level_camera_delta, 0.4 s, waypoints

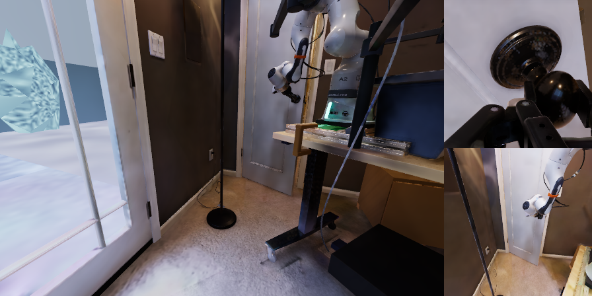R 584 10 1468, 71 52 48, 36 33 -88, 36. Camera 903, 0 28 96, 100 0 0

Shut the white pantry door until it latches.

R599502625499465501464
